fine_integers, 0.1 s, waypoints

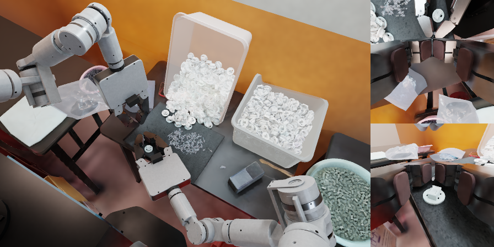R 431 148 31, 52 83 -20, 83 -55 -9, 17. L 443 167 98, -3 -11 -99, -93 37 -1, 13. Camera 75 -252 932, 47 26 -85, 49 -87 0
43137,14763,3085,-18176,-8931,-14065,1722,44278,16654,9825,17038,-25279,1155,1271

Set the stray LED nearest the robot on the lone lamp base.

43065,14736,3373,-18209,-8994,-13958,1776,44284,16660,9826,17035,-25252,1231,1238
